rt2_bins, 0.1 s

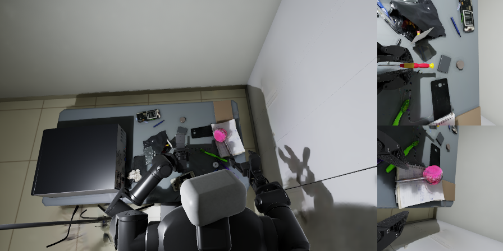R 374 -229 112, 80 13 -59, 16 -99 0, 92. L 430 90 63, 56 -2 -83, -3 -100 0, 12. Camera 66 47 1274, 38 0 -92, -5 -100 -2

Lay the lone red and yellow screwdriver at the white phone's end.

0 128 128 128 128 128 128 0 120 123 129 128 129 114 255
